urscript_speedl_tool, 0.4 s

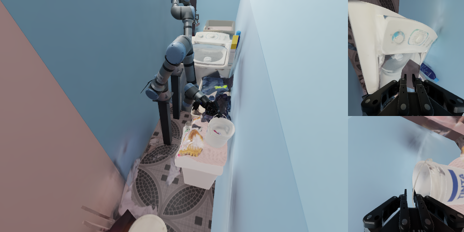R 277 777 733, 63 23 -74, -29 96 5, 21. L 266 637 2179, 48 71 -51, 81 -58 -4, 19. Camera 1738, -3 73 69, 100 4 0

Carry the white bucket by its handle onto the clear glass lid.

speedl(in_tool([0.000, 0.000, 0.000, 0.00, 0.00, 0.00]), a=5) # right
rq_move(193) # right
speedl(in_tool([0.000, 0.000, 0.000, 0.00, 0.00, 0.00]), a=5) # left
rq_move(254) # left
